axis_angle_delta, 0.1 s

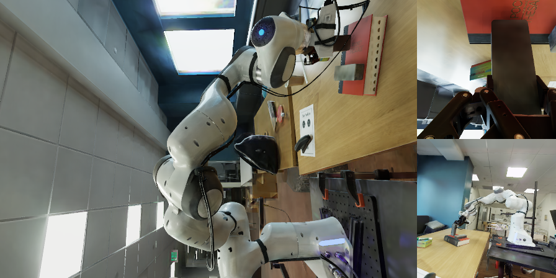R 653 -67 148, 28 64 -71, -92 38 -1, 50. Camera 208 -823 499, 16 99 5, 0 5 -100

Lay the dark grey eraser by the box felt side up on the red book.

position: -0.2 0.3 1.9; rotation: -0.89 0.46 -0.01 11.5; gripper: 1.0
